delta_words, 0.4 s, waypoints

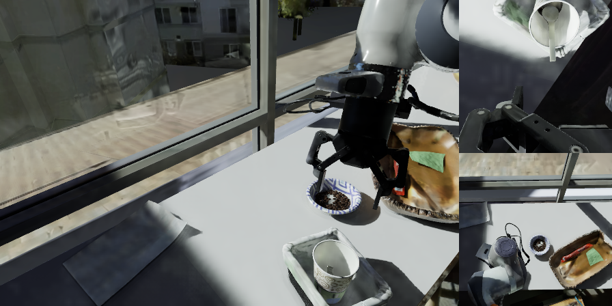R 175 369 384, -20 92 -34, 86 0 -51, 88. Camera 649, -3 56 83, 100 6 0

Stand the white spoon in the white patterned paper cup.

done
